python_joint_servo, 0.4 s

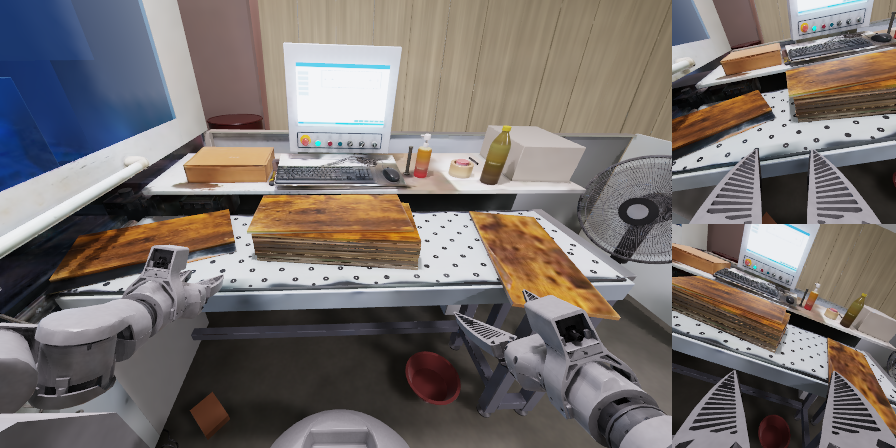R joints -155 6 6 -167 -21 -24 16, 118 -274 220, 92 -3 -38, 10 -94 33, 119. L joints 124 50 -20 -149 -63 42 41, 246 318 183, 87 7 -49, -2 -98 -18, 63. Base. Camera -225 23 615, 85 -1 -52, -1 -100 0
right.servo_j([-2.706, 0.102, 0.107, -2.915, -0.368, -0.426, 0.277])
right.gripper.move(0.119)
left.servo_j([2.169, 0.879, -0.351, -2.598, -1.106, 0.739, 0.712])
left.gripper.move(0.063)
base.move(0.000, 0.000, 0.000)

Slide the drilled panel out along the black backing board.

left.servo_j([1.857, 0.899, -0.208, -2.403, -1.313, 0.846, 0.827])
left.gripper.move(0.038)
